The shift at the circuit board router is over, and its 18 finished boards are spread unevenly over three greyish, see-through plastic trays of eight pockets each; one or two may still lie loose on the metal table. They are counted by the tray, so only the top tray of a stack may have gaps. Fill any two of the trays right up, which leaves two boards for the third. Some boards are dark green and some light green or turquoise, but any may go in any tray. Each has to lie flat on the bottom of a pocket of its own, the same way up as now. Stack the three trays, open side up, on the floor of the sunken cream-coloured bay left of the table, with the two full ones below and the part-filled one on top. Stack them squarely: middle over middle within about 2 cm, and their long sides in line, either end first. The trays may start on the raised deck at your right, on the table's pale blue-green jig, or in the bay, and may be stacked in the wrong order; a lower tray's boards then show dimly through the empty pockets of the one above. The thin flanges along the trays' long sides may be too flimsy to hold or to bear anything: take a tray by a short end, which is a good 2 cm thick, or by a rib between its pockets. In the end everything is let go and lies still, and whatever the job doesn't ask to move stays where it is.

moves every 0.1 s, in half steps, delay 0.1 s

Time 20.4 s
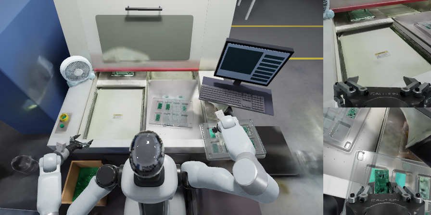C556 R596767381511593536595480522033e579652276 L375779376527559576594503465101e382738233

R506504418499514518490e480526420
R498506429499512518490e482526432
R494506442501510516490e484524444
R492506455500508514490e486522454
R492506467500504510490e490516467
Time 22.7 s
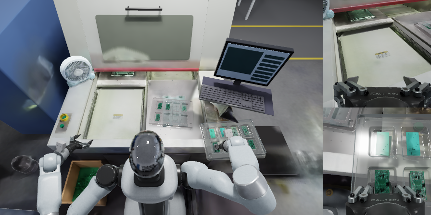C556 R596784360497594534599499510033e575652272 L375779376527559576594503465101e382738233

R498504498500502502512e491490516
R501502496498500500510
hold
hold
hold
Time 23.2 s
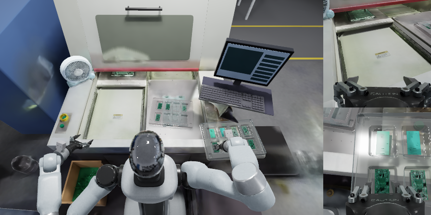C556 R596784360497594534599500510043e574651273 L375779376527559576594503465101e382738233

hold
R500490500
R500480500
R501468504
R501460504
R503458504502500498492e455484496
R503460504502500498492e455484500
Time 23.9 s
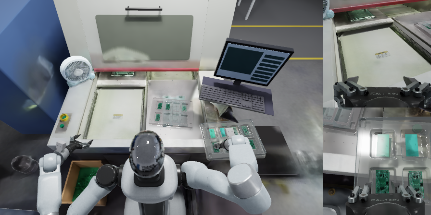C556 R596778360496594534599500510042e570650272 L375779376527559576594503465101e382738233

R502478500500500500494
R502492502
hold
hold
hold
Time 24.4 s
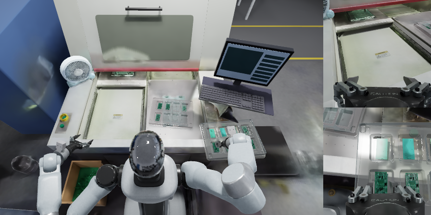C556 R596774360497594534599500510036e566649271 L375779376527559576594503465101e382738233

hold
R514496508506502501500e510508490
R552488530523502502500e539526469
R599482546541502503500e574554447
R627492541547504504500e595576437
R628512524543504505500e598588442
R601528511533502504500e582582459
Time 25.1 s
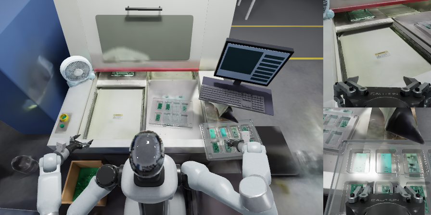C556 R615773368495581558600499510036e579658263 L375779376527559576594503465101e382738233

R565526503521500502500e553556477
R526510499508500501500e521524490
R508500501
hold
hold
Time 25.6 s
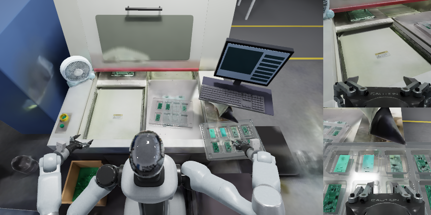C556 R626776369494573568600500510036e590669258 L375779376527559576594503465101e382738233

hold
R502506500
R504514497
R502520498
R502520500
R500520500
R500520500
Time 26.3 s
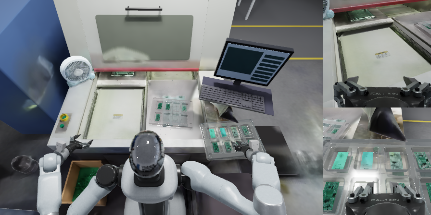C556 R627780369494573568600499510036e592670258 L375779376527559576594503465101e382738233

R500514500
R500508500
R500508500
R500506500500500500464
R500502500500500500464
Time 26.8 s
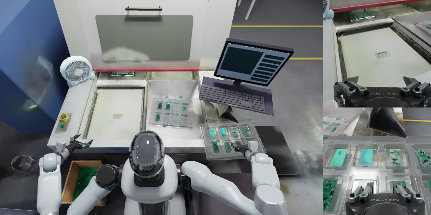C556 R627783369494573568600499510030e593671259 L375779376527559576594503465101e382738233

R500500500500500500476
R500500500500500500479
R500500500500500500479
R500500500500500500479
R500490500
R500480500
R500482502
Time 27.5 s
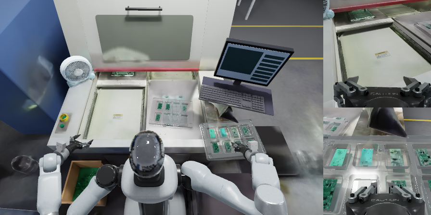C556 R627783369494573568600500510021e593671259 L375779376527559576594503465101e382738233

R500492502
hold
hold
R498496476
R498496452
R495494434500496500490
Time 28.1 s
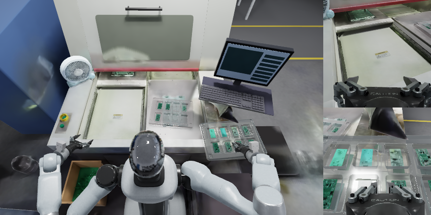C556 R626781366494573568599499510021e590670257 L375779376527559576594503465101e382738233

R490490431500492500490
R492486428500494500490
R496490454
R487480462500490500490
R472466454500480500490
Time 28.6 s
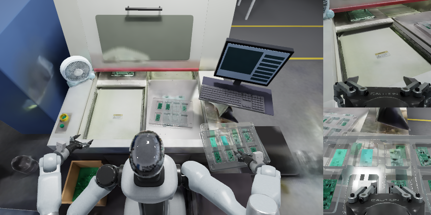C556 R624778350489573567599500516021e581667251 L375779376527559576594503465101e382738233

R472456456502478498490
R465456472502474500490
R453462496500470500490
R448468515500468498490
R440480529500468498490
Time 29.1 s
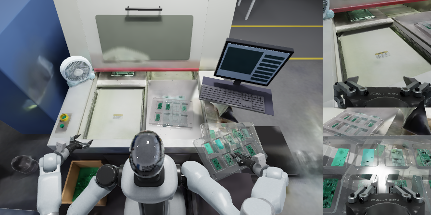C556 R613768344473573563592500539021e575665249 L375779376527559576594503465101e382738233

R437490535500470500490
R445494532500474500490
R447496534500476500490
R442500539500474500490
R438502541500472500490
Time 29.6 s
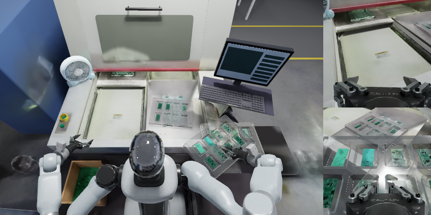C556 R599765352460573555580499560021e579665253 L375779376527559576594503465101e382738233

R438502541500474500490
R438502541500476500490
R438504541500476500490
R462504525500486500490
R462504525500486500490
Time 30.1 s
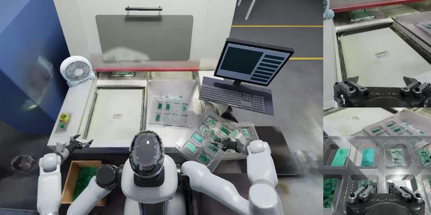C556 R584766362449573545565499576021e588666259 L375779376527559576594503465101e382738233

R449506535498482500490
R437508544498478500490
R462504525500488500490
R462504525500488500490
R449508535500486500490
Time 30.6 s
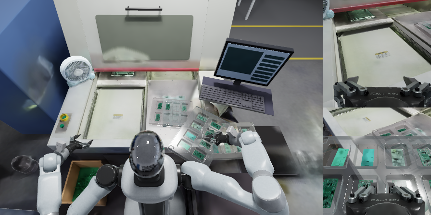C556 R573767370444573538555499583021e595668267 L375779376527559576594503465101e382738233

R436510540500482500490
R457506524500488500490
R458506526500488500490
R449508533500488500490
R436508538500484500490
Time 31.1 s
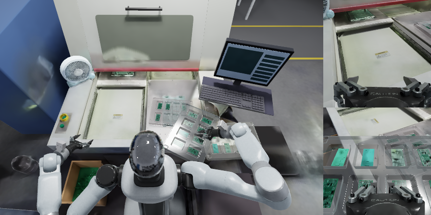C556 R561769378440574531545499589021e603671276 L375779376527559576594503465101e382738233

R461506521500490500490
R461506523500492500490
R449508533500490500490
R436508538500486502490
R461506523500492500490
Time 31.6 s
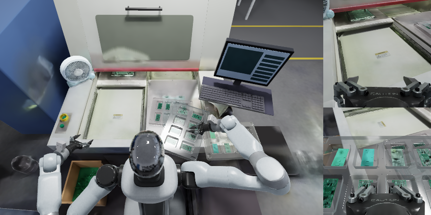C556 R548770386437574525536499593021e610676288 L375779376527559576594503465101e382738233

R459506523500492500490
R447508532500490500490
R435508536500490502490
R459506523500494500490
R457506522500492500490
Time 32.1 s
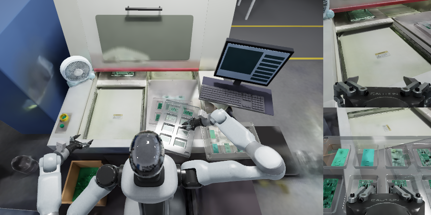C556 R535772393435574520529499596021e615682302 L375779376527559576594503465101e382738233

R445508532500492500490
R437510535500492500490
R461508521500494500490
R459508521500494500490
R446510530500492500490
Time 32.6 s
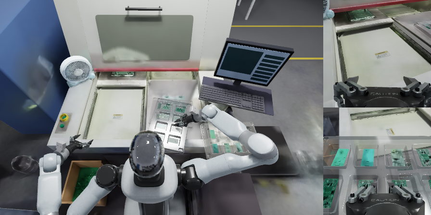C556 R523774400434574516523499597021e612680317 L375779376527559576594503465101e382738233

R437510533500490500490
R459510523
R457508524500496500490
R444510530500494500490
R435510534500492500490
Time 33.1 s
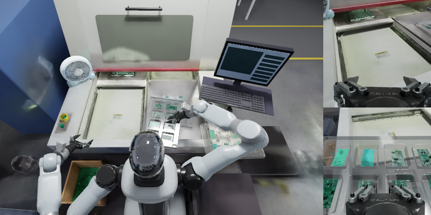C556 R510776406433574512517499599021e604676332 L375779376527559576594503465101e382738233

R458508526
R458508526500496500490
R444510530500494500490
R435512534500492500490
R459508523
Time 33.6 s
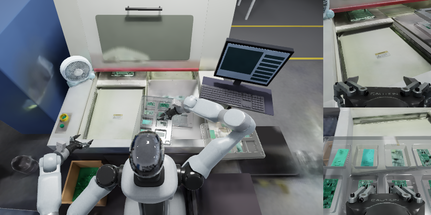C556 R496778413433574508512500599021e592674347 L375779376527559576594503465101e382738233

R459508523502496500490
R446512530502496500490
R433514532500494500490
R455510524
R455510524500496502490
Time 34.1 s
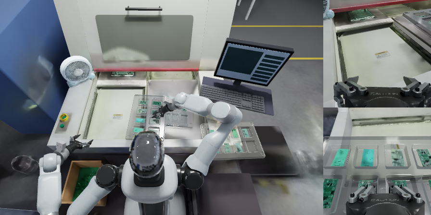C556 R483781419433574505507499600021e581675358 L375779376527559576594503465101e382738233

R446514528500496502490
R434516530500494500490
R457510522
R457512522
R446518526500498500490
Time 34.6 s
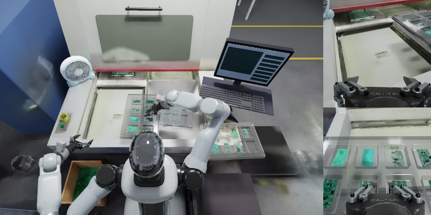C556 R471784425433574503504499600021e570678367 L375779376527559576594503465101e382738233

R431522526500494500490
R455514522
R457518522e480532526
R447524523502498502490e475542531
R432528520
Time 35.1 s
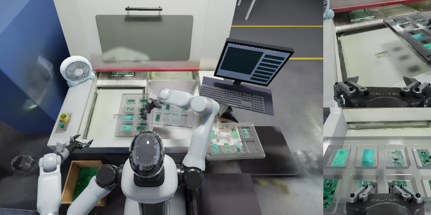C556 R458790430433574502501499600021e560684374 L375779376527559576594503465101e382738233

R456518516
R458520515
R449532519e472550527
R435540513500498500490e467564532
R459522511
